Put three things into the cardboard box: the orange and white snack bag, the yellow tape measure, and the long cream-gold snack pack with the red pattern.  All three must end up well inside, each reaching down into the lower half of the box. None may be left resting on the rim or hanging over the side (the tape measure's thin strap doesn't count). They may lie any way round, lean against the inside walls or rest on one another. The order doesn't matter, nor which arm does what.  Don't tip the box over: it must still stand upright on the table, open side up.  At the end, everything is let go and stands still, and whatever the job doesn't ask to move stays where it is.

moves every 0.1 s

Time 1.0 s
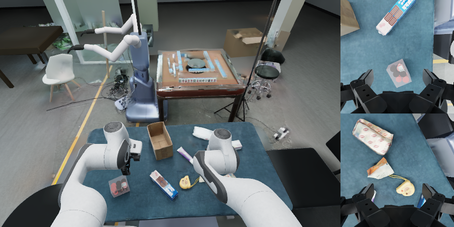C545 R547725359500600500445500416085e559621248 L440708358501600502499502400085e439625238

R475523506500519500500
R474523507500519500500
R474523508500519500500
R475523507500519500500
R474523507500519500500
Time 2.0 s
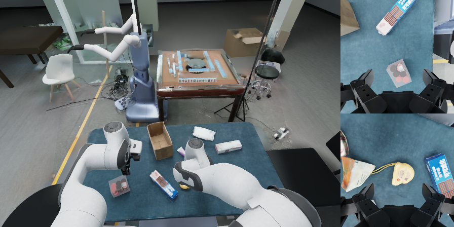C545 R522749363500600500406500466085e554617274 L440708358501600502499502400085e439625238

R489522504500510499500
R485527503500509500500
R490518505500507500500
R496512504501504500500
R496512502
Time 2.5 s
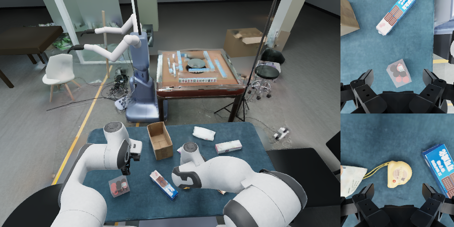C545 R517758364500600500402500478085e554618285 L440708358501600502499502400085e439625238

R498514501500501500500
R500511501
R498508502500501500500
R497507501
R498508501500501500500
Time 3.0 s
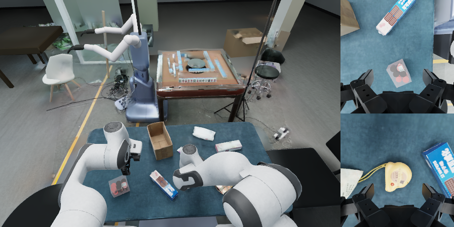C545 R516763364500600499402500479085e555619291 L440708358501600502499502400085e439625238

R499507502
R499506502
R500503502
hold
hold
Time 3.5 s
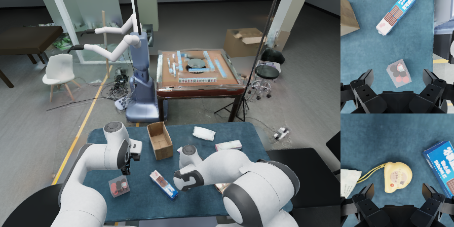C545 R516765364500600499402500480085e557620295 L440708358501600502499502400085e439625238

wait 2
R499511501501498500500
R499521501501496500500
R498529501500497501500
R500525502500498500500
R499518503
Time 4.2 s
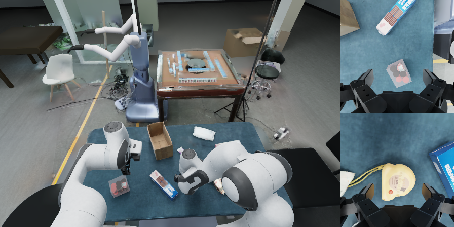C545 R516775365500600499403499476085e559624306 L440708358501600502499502400085e439625238

R498514501
R499513500e488505509
R500511501e486504506
R498508500
R499507500
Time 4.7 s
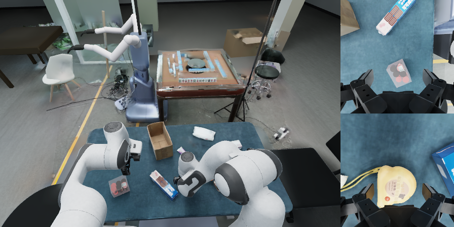C545 R516781364500600500403500475085e555627311 L440708358501600502499502400085e439625238

R502508502
R500508501
R499506500e487503501
R499503500500499500460e486501497
R498501500500499501460
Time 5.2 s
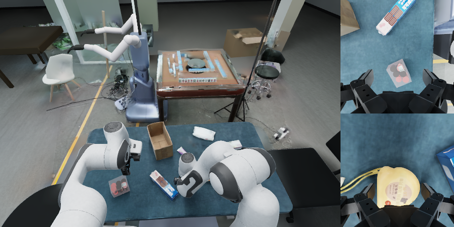C545 R515784365500600500403500475077e551628313 L440708358501600502499502400085e439625238

R500500500500500500460
R503500501500500500460
R500501499500500500460
R499500499500500500460e493500497
R499500499500500500460e493500497
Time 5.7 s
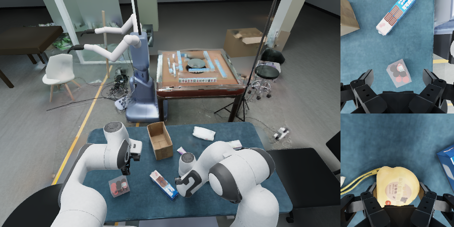C545 R516784365500600500403500475067e551628312 L440708358501600502499502400085e439625238

hold
hold
R502500500
hold
hold
hold
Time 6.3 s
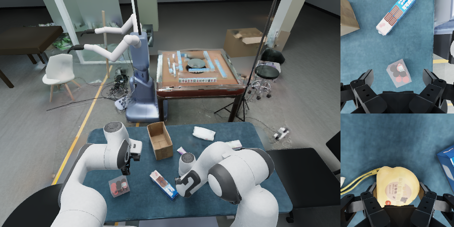C545 R516784365500600500403500475067e550628311 L440708358501600502499502400085e439625238

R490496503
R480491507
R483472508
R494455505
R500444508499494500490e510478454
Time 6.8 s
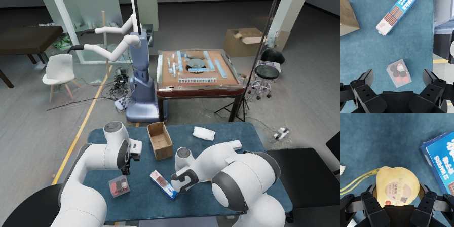C545 R511771367500600500404500473067e551624304 L440708358501600502499502400085e439625238

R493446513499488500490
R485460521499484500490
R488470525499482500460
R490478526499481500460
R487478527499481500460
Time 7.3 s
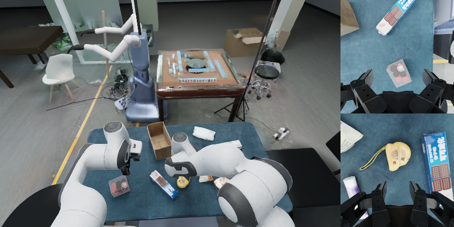C545 R504753378500600500417500444037e553621296 L440708358501600502499502400085e439625238

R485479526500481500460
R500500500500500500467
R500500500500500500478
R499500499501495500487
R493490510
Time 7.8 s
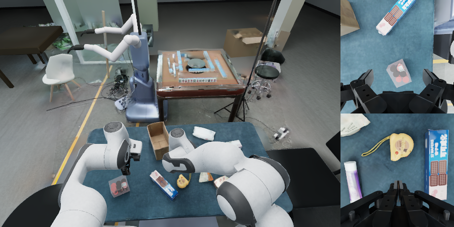C545 R502750382500600501423501436001e552621297 L440708358501600502499502400085e439625238

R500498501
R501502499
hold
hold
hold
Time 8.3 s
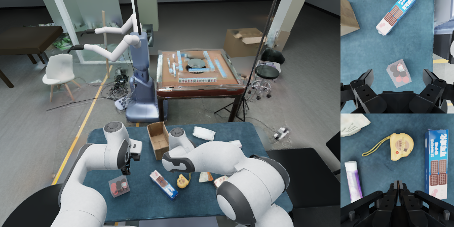C545 R502750382500600501423501436001e552621297 L440708358501600502499502400085e439625238

hold
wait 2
R504503491499498500540
R508505483499497500540
R513510474500497500540
R515512472501496500540
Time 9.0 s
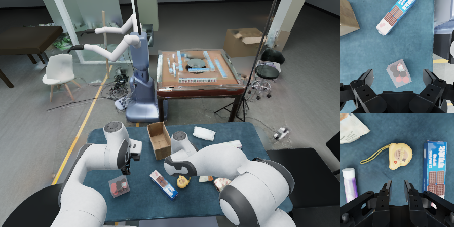C545 R506753375501600499426500433028e554620294 L440708358501600502499502400085e439625238

R510510481500497500540
R507512487500498501540
R505514490500498501540
R507519486500498500534
R505515489501498500525
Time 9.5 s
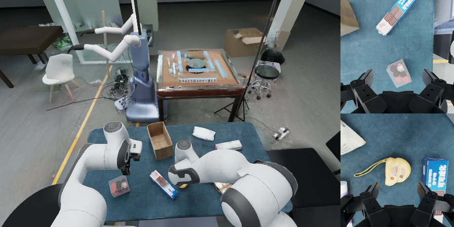C545 R510759367500600498429499430069e554620292 L440708358501600502499502400085e439625238

R502511496501499500516
R501511498501500500507
R500511500
R501509500
R501507500
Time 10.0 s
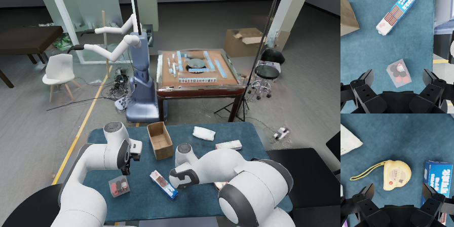C545 R511764366500600499429499429085e553621295 L440708358501600502499502400085e439625238

R501507499
R501508499
R501506500
R500503501
hold
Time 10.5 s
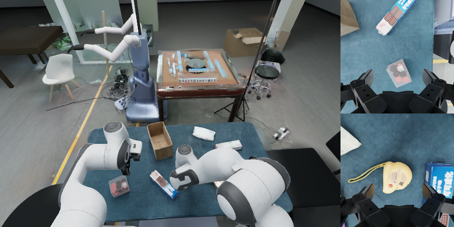C545 R511767366500600499429499429085e553621297 L440708358501600502499502400085e439625238

hold
hold
hold
R500510499
R500519499
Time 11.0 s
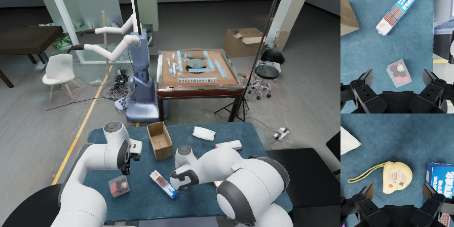C545 R511767366500600499429500429085e552622298 L440708358501600502499502400085e439625238

R500526500
R501523501
R500517502
R499513501
R499511501
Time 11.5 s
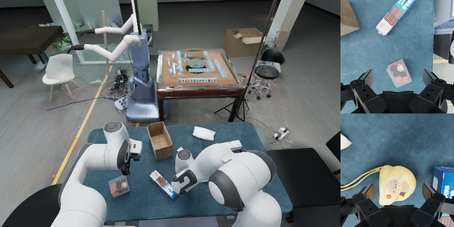C545 R511779365500600499429500429085e549626308 L440708358501600502499502400085e439625238

R500509501
R500508501
R500506501
R500506501
R500507501
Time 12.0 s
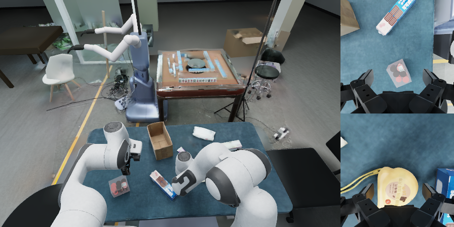C545 R511783365500600499429500429085e548628311 L440708358501600502499502400085e439625238

R500506501
R500503501500499500460
R500500501500499500460
R500500501500500500460
R500501500500500500460
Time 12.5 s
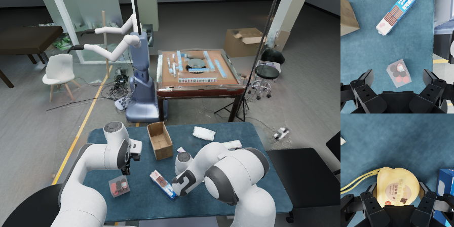C545 R511784365500600499430500429067e547629312 L440708358501600502499502400085e439625238

R500501500500500500460
R501501500500500500460
R501501500500500500460
hold
R500489500
R500478500
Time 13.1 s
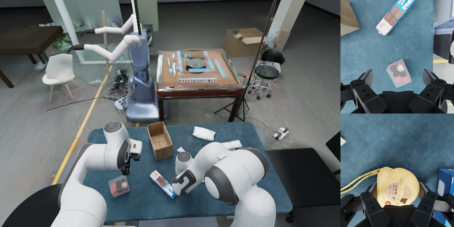C545 R511782366500600500430500429067e548628310 L440708358501600502499502400085e439625238

R500460501
R499451501500498500490
R495448507499494500490
R492448513499491500490
R487452523499487500490
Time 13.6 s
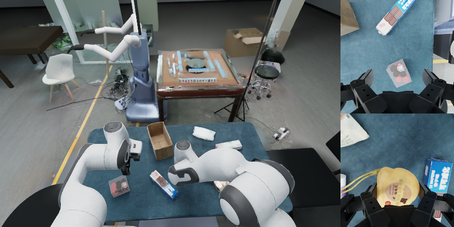C545 R509758370501600500438500422067e554620294 L440708358501600502499502400085e439625238

R486456527499484500490
R484461529499482500490
R484462530499482501490
R482468532499482501490
R481474534499482500490
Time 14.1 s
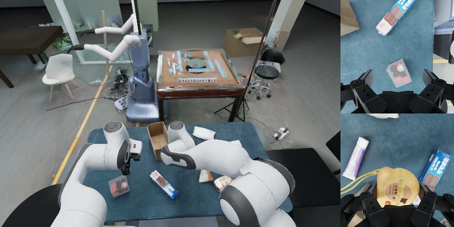C545 R500739386500600500466500406067e553621295 L440708358501600502499502400085e439625238

R481483533499484500490
R483487532500486500490
R487491524500489500490
R486494525500489500490
R484496528499487500490
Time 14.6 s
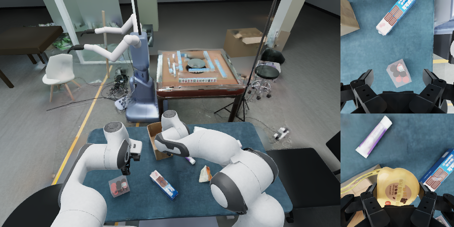C545 R491736400500600500490500400067e549626307 L440708358501600502499502400085e439625238

R484497529499488500490
R485499529499488500490
R484499529500488500490
R483500530500488500490
R484501530500488500490
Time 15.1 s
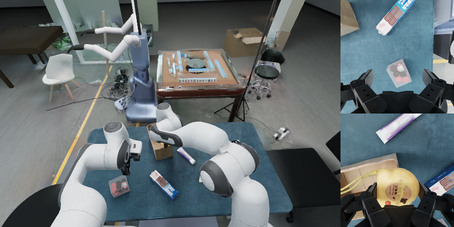C545 R483737416500600500513500401067e544635320 L440708358501600502499502400085e439625238

R484499526499489500490
R486498522499491500490
R489498518500493500490
R494497510500496500490
R495497507500497500490
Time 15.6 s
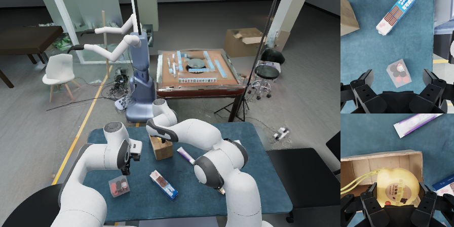C545 R478739424500600499525499403067e541643328 L440708358501600502499502400085e439625238

R494496507500496500490
R493497509500496500490
R495498507499497500490
R495497507500497500490
R495497506500497500490
